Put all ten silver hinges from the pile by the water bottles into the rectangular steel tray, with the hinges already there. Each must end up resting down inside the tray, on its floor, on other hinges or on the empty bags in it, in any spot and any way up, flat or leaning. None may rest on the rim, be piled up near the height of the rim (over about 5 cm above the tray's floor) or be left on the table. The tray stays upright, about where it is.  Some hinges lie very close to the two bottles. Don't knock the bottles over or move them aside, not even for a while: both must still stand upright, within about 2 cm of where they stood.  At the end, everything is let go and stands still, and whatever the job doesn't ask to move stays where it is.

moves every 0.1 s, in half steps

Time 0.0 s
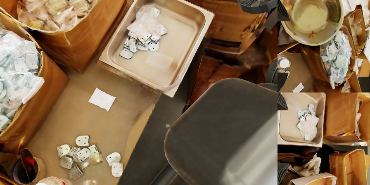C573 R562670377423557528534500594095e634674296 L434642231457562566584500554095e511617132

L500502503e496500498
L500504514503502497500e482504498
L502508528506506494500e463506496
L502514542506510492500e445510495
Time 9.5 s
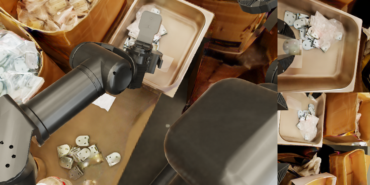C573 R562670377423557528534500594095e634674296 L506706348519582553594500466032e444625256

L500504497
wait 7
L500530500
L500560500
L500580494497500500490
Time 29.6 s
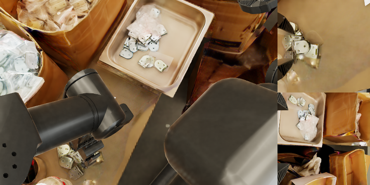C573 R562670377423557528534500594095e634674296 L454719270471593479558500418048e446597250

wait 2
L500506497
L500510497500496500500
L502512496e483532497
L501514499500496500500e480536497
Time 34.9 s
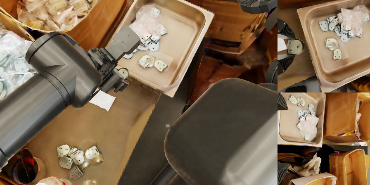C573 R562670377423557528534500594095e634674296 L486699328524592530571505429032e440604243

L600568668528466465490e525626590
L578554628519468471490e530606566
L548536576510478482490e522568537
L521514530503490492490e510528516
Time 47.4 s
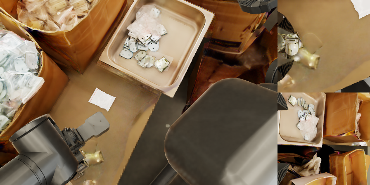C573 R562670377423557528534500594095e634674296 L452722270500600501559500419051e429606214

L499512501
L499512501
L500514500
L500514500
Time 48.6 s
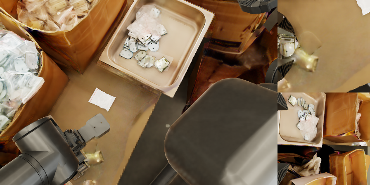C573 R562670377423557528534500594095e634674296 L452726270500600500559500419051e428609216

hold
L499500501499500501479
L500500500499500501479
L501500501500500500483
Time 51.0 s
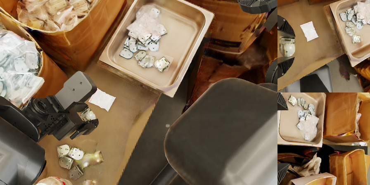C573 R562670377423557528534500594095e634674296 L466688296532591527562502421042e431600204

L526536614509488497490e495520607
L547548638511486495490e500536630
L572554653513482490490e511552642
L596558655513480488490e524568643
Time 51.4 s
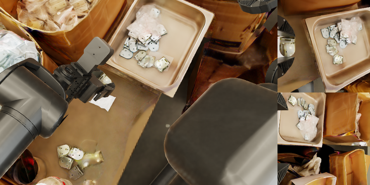C573 R562670377423557528534500594095e634674296 L476697325531586539571506430042e432607229

L614554648513478485490e538580635
L623548629510478482490e547584618
L615538600506480483490e550576596
L595528570503484486490e544560569
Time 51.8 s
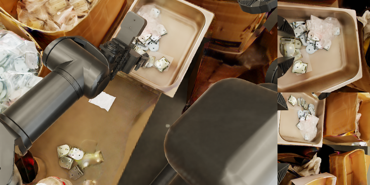C573 R562670377423557528534500594095e634674296 L499706349533580550581502442041e440622251

L561516541502490490490e530538540
L524506516500496494490e512516516
L503500506
hold
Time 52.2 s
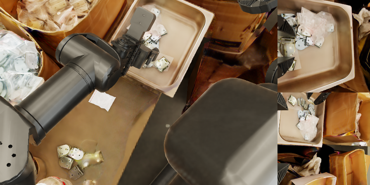C573 R562670377423557528534500594095e634674296 L505707353535579551583500444042e444626255

hold
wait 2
L500530500
L500560500
L499578493497498503490
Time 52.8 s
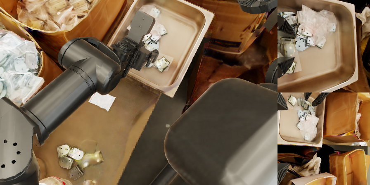C573 R562670377423557528534500594095e634674296 L505714353535578552583500444042e444630256

L499556493
L499532496e502534496
L496516498500500500514e499528493
L499508499499500499508
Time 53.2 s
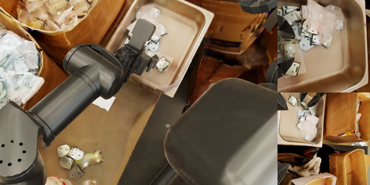C573 R562670377423557528534500594095e634674296 L505720353534579551583500445045e445634256

L490456490494502506506
L483410480490504513500
L472384468485508519496
L460394450480510525500e506400500
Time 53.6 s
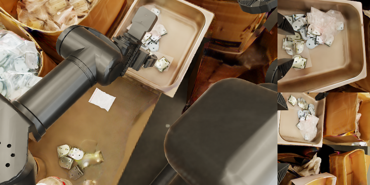C573 R562670377423557528534500594095e634674296 L501704346528587540581501442047e445621256

L455400441477512528500e514402497
L457402438477512528500
L474440467488506517500
L490476496500500506500
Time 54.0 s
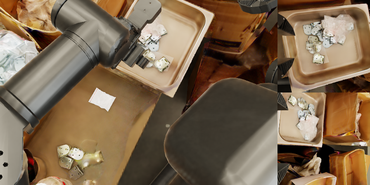C573 R562670377423557528534500594095e634674296 L495689337518594528577504436046e448606256

L494502497
L494502497
L497502497
L497502497
L496502498
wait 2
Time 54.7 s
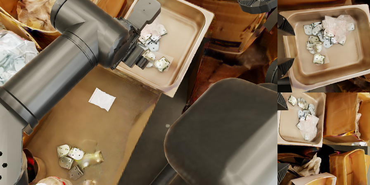C573 R562670377423557528534500594095e634674296 L494690336517594528577505437046e447605255

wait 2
L489514486497502506500e500498500
L460546447488506517500e495492491
L419582395478510532500e489486480
L384606345469514540500e482480470
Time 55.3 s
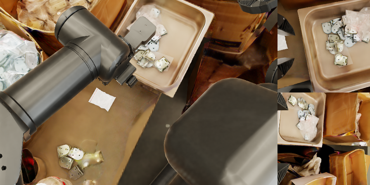C573 R562670377423557528534500594095e634674296 L483701321504598517573509432046e446604253

L366608302461516543500e480476461
L361592274457516542500e478474457
L375566268457516533500e480474456
L399540281460512525500e483476456
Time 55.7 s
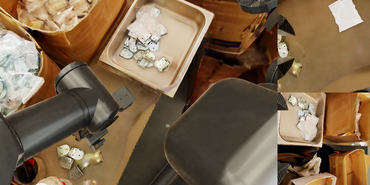C573 R562670377423557528534500594095e634674296 L457719277478597489562506422046e442600245

L429518322467508518500e487482466
L460506389480506511500e493490479
L484500457493502504500e497494491
L496498493
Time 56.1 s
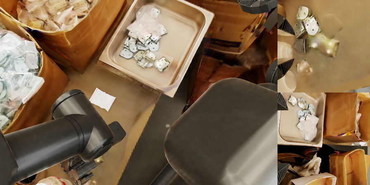C573 R562670377423557528534500594095e634674296 L450720258471593478560500420046e440598241

hold
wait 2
L499508501
L500518500
L500534500
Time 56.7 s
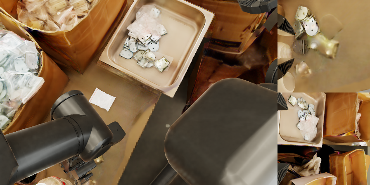C573 R562670377423557528534500594095e634674296 L449722258471593479560500420046e440599241

L500544500e487548510
L501532499e486540503
L504516499
L501504504501498499475
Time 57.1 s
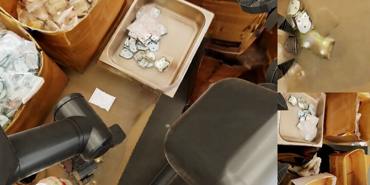C573 R562670377423557528534500594095e634674296 L449728257471593478560500420043e438605242

L500500503501498499475
L501500504500500500481
L504502499500500500490
L504502499500500500490
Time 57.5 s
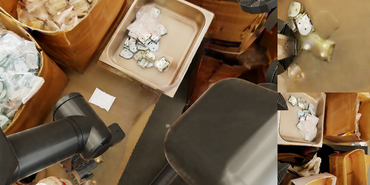C573 R562670377423557528534500594095e634674296 L449727258471593479560501420032e438604242

L504502499499500499490
L504458499
L503414500
L508390531514502489490
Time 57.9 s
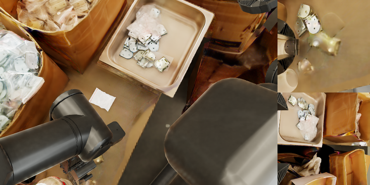C573 R562670377423557528534500594095e634674296 L450717257474594478561498420032e439598237

L522390549525502476490
L531394564526500472490
L537402573526500472490
L537404579527500474490
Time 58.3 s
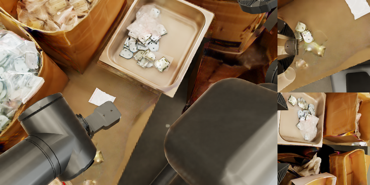C573 R562670377423557528534500594095e634674296 L458697269495600494560498420032e438586217

L538404577526500472490
L520442550517500483490
L500478520509500497490
hold
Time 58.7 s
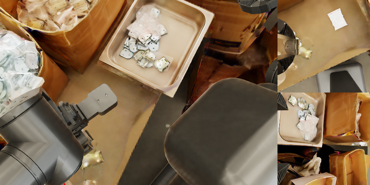C573 R562670377423557528534500594095e634674296 L462688277505600503560500420032e438584210

hold
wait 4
L508504514501500499490e500500514
L530518554507498490490e500506547
L561534607515496481490e502516586
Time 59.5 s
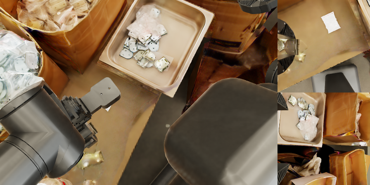C573 R562670377423557528534500594095e634674296 L466690285509599508561501421032e439586216

L589546653520490475490e507530620
L615550684527482471490e515548640
L632548701530476468490e527564643
L632542695528470468490e538574635
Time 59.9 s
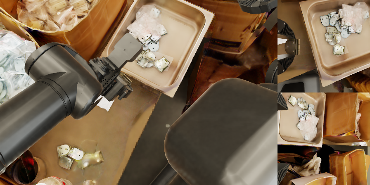C573 R562670377423557528534500594095e634674296 L489698323526592531572503431032e443594242

L622532674525468471490e543576614
L599524635520472478490e541566586
L562514582512482486490e527544552
L526508530504494493490e511520520
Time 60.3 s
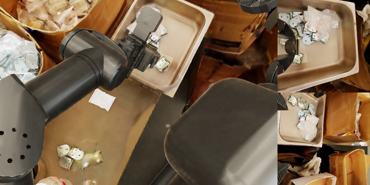C573 R562670377423557528534500594095e634674296 L506702347531583546583501444032e449605258

L505502509
hold
hold
hold
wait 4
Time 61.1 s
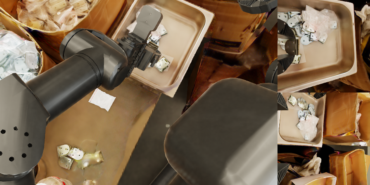C573 R562670377423557528534500594095e634674296 L506702347531583547583500444031e450606258

hold
L500530497
L500560497497498500490
L500550494
L501546499e486560500
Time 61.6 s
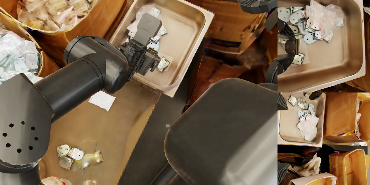C573 R562670377423557528534500594095e634674296 L506711347531583546583500444031e450612260

L499558501e484578498
L506544494
L504520499
L498510504
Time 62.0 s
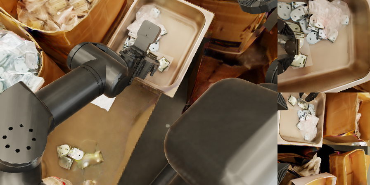C573 R562670377423557528534500594095e634674296 L506718347531583546583499445031e448621260

L500510503500500500522e490534493
L500506500500500500522e487538490
L496452493494498500518
L488406481487498507508
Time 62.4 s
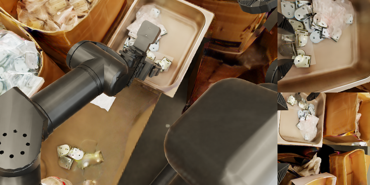C573 R562670377423557528534500594095e634674296 L506715344530586542584498445050e447621259

L472380471481496515500
L463390453474496519500
L460396444473498521500e523416495
L456398442473496521500e528426495
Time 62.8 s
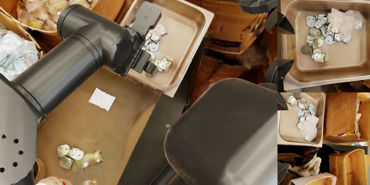C573 R562670377423557528534500594095e634674296 L498695332517596523585497448052e450604258

L475436471486498511500
L492474500
hold
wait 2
L465518478494498506500e490500490
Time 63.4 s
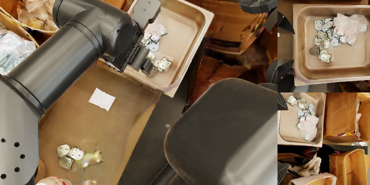C573 R562670377423557528534500594095e634674296 L495690330513597520586499448052e451599256

L376562422484494518500e460504458
L281608338471492531500e424512415
L349576374478494521500e446510435
L364580329471494516500e446514424
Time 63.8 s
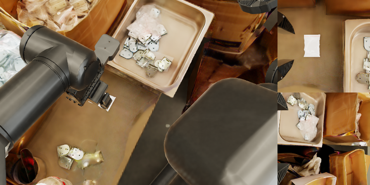C573 R562670377423557528534500594095e634674296 L463706306497600505587505451052e441601244

L347596262461494518500e436520393
L394572317469492511500e456518423
L449550349476496501500e472514436
L462536376482498501500e477512442
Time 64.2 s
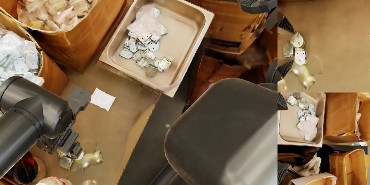C573 R562670377423557528534500594095e634674296 L443719270490598485589502454052e433604230

L479524412486496500500e487510463
L500504483
hold
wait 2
L500510500
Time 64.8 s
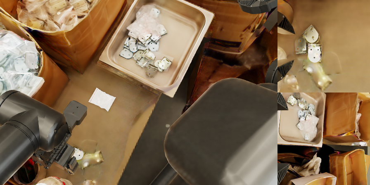C573 R562670377423557528534500594095e634674296 L442721264491598481589500454052e431605226

L499518499501502499500
L500536497
L502548496
L502534496499500501478
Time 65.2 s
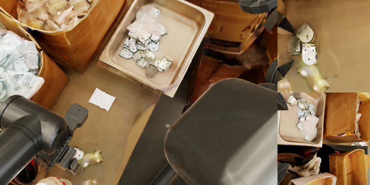C573 R562670377423557528534500594095e634674296 L441728263491598482589500454050e431609227

L500512497499500501478
L501502501500500500483
L500502500500500500487
L500502500500500500487
L500502500500500500487
L500458500
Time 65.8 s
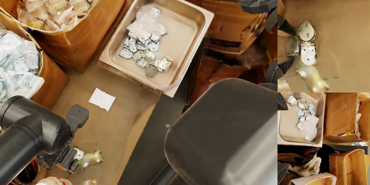C573 R562670377423557528534500594095e634674296 L442727263491598481589500454044e431608226

L500414500
L512388527517500492490
L524388546531500487490
L535394560537500484490e507450415
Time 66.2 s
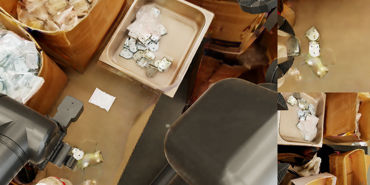C573 R562670377423557528534500594095e634674296 L446707268498600494589499454044e432599215

L544402569537502484490e510462432
L547404569536502485490
L547404569534500484490
L526440542521500491490
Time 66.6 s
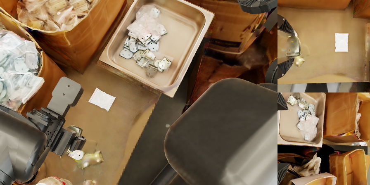C573 R562670377423557528534500594095e634674296 L454690281509598517589500454044e433594204

L505478514507500499490
hold
hold
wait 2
L505502517503502500490e498502513
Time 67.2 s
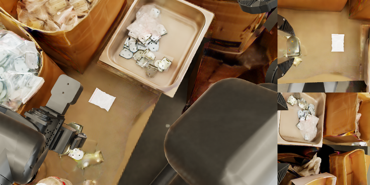C573 R562670377423557528534500594095e634674296 L455688282510598519589500454044e433594204

L517516561507508499490e495510547
L544538616514516495490e491526595
L584558660523524489490e494548630
L636570683527530482490e505574653
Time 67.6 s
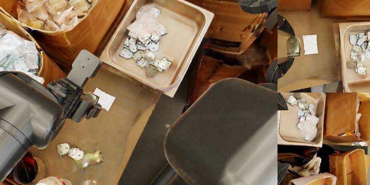C573 R562670377423557528534500594095e634674296 L467696309517594530582504442044e433600223

L684570684529532472490e521598657
L719556667530530465490e536612648
L721536635528524465490e547610621
L689516596523516469490e548592587
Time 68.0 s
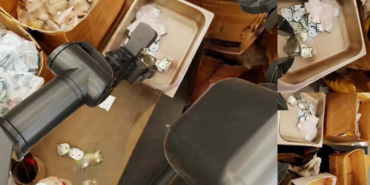C573 R562670377423557528534500594095e634674296 L509705341543579543569501428044e440619249

L622504555515510478490e534560550
L548502521504504490490e514526517
L508500506
hold
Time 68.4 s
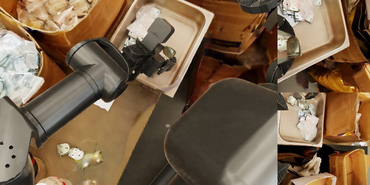C573 R562670377423557528534500594095e634674296 L519705345550574545567500426044e443626255

hold
hold
L501530499
L501560499
L500580494
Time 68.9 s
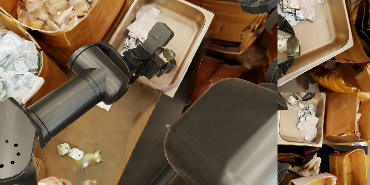C573 R562670377423557528534500594095e634674296 L519712346550574545567500426044e444630256

L500580494
L500556497e504552496
L500534497e500542492
L501510501500498497514
